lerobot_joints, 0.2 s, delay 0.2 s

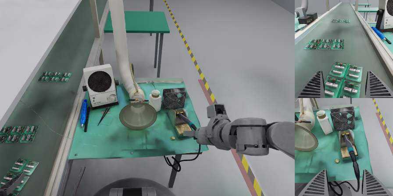R joints -108 -87 28 -135 138 -38 -58, 483 -255 179, 60 10 -79, 4 -99 -10, 78. L joints 120 -6 -48 -138 -2 40 -47, 378 475 67, 87 3 -49, 3 -100 0, 95. Camera 14 -24 816, 73 -5 -68, -4 -100 3
{"right_j1.pos": -107.6, "right_j2.pos": -86.6, "right_j3.pos": 28.1, "right_j4.pos": -135.2, "right_j5.pos": 138.0, "right_j6.pos": -37.6, "right_j7.pos": -57.8, "right_grip.pos": 65, "left_j1.pos": 120.3, "left_j2.pos": -6.1, "left_j3.pos": -48.5, "left_j4.pos": -138.4, "left_j5.pos": -2.1, "left_j6.pos": 39.7, "left_j7.pos": -46.5, "left_grip.pos": 79}

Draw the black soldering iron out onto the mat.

{"right_j1.pos": -49.9, "right_j2.pos": -85.1, "right_j3.pos": -27.9, "right_j4.pos": -128.8, "right_j5.pos": 145.8, "right_j6.pos": -46.9, "right_j7.pos": -63.5, "right_grip.pos": 61, "left_j1.pos": 123.7, "left_j2.pos": -7.0, "left_j3.pos": -46.4, "left_j4.pos": -144.4, "left_j5.pos": -5.3, "left_j6.pos": 39.9, "left_j7.pos": -46.1, "left_grip.pos": 68}
